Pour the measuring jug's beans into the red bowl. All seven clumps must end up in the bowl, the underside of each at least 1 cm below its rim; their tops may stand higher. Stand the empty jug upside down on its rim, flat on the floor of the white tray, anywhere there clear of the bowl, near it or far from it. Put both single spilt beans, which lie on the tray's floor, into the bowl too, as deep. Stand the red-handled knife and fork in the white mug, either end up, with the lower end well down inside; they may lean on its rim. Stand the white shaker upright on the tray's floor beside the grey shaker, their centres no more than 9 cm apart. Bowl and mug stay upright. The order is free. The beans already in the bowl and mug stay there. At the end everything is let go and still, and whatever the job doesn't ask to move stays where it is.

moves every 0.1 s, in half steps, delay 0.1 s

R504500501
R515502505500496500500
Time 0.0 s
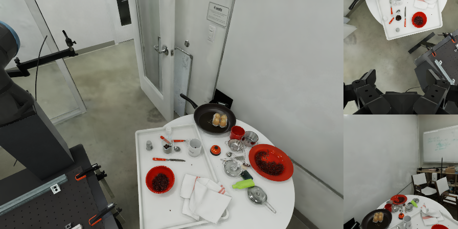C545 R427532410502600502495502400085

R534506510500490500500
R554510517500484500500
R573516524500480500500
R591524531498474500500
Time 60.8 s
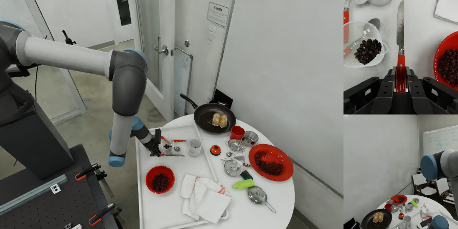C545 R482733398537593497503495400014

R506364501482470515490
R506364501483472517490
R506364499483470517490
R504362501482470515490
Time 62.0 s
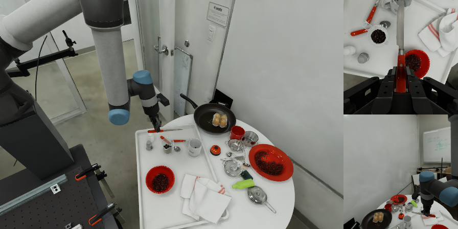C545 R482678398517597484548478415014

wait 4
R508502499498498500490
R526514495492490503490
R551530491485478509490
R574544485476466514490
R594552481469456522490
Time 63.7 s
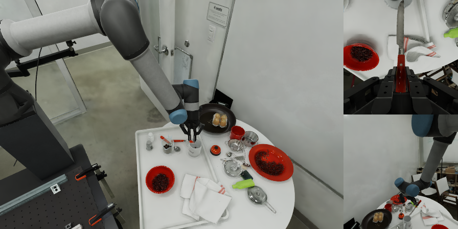C545 R529691390505584446598485486014

R550494497480470526490
R528500499489482518490
R510504500495492509490
R498508500
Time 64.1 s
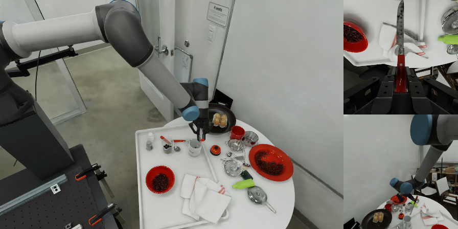C545 R539689390503578437600499504014

R496508499
R496508499
R496508499
R496506501
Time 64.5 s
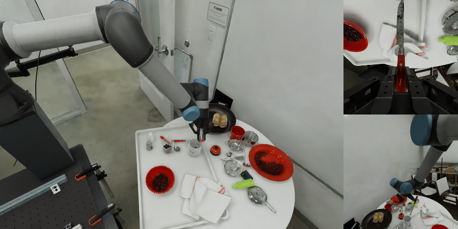C545 R539689390503578437600500505014

hold
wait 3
R499512504
R500522510
R500530514
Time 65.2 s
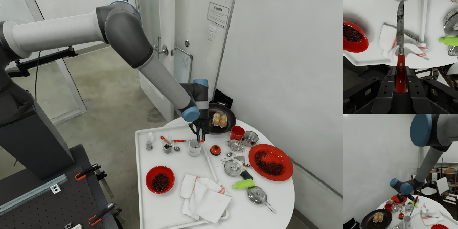C545 R538691390503578437600500505014

R499530516
R499530516
R499524514
R500524512
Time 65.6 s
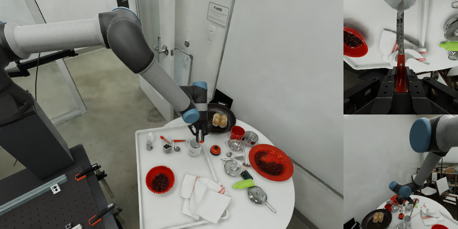C545 R538696392503578437600500505014

R498526513
R499530516
R499530516
R499528516
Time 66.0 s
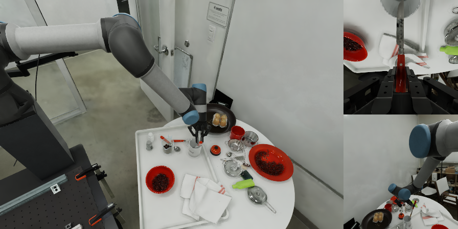C545 R538701395503578437600500505014

R498524513
R499524514
R499526514
R499530516
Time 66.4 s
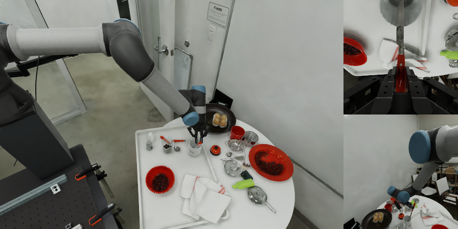C545 R538706397503578437600500505014

R499530516
R499530516
R498524513
R499514508500500500520
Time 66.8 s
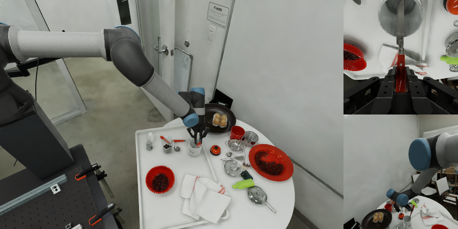C545 R538711400503578437600500505014

R501504504500500500520
R500500502500500500520
R498500500500500500513
hold
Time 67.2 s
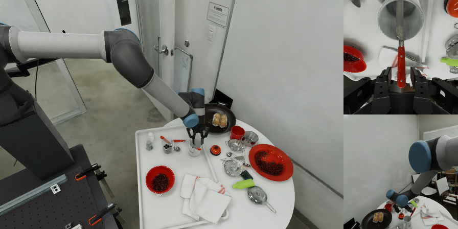C545 R538712400503578437600500505034

hold
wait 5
R502460520
R501422540502502498500
R501388538509508492509
